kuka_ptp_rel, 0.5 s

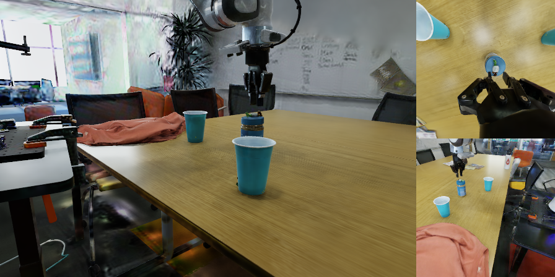R joints -11 50 4 -79 -5 132 4, 733 -98 181, 3 -1 -100, 19 98 -1, 37. Camera 158 -759 267, 50 83 -23, 86 -51 0

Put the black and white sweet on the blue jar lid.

PTP_REL {A1 -0.18, A2 -2.72, A3 0.23, A4 0.39, A5 0.28, A6 -3.26, A7 -0.64}
GRIP(36.5)
